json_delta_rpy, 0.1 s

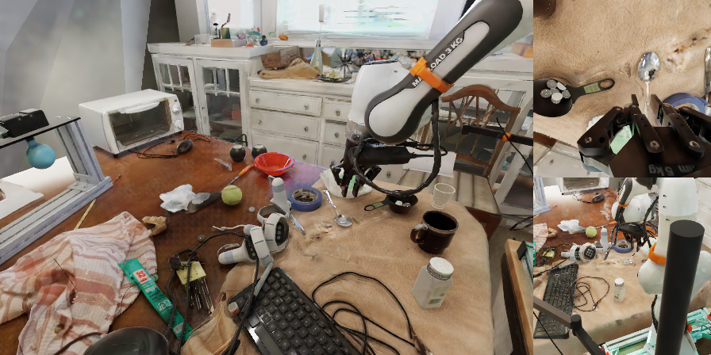R 515 -117 80, 3 -1 -100, 80 60 2, 28. Camera 380 533 506, 46 -72 -52, -85 -53 -1

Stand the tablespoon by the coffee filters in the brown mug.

{"arm": {"position": {"x": 2.4, "y": 1.6, "z": -0.1}, "rotation": {"roll": -0.2, "pitch": 0.0, "yaw": 0.5}}}
